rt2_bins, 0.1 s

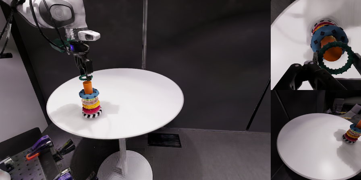R 438 122 218, 0 0 -100, 6 100 0, 65. Camera 185 -482 482, 61 63 -48, 72 -69 0

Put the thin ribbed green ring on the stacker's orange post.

0 128 128 125 128 128 128 182
